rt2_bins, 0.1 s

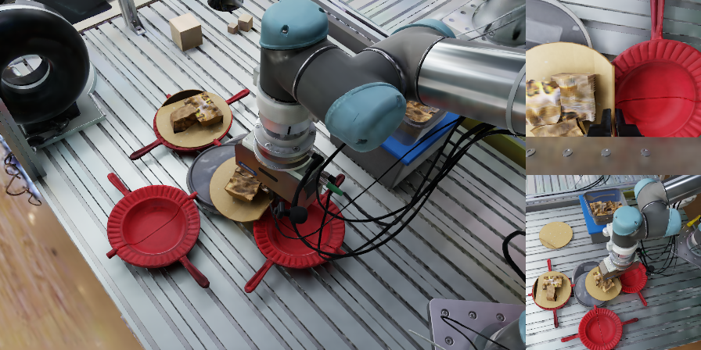R 445 90 65, 0 0 -100, -99 -15 0, 3. Camera 141 399 729, 44 -39 -81, -65 -76 2

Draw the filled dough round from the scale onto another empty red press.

0 124 128 128 128 128 128 255
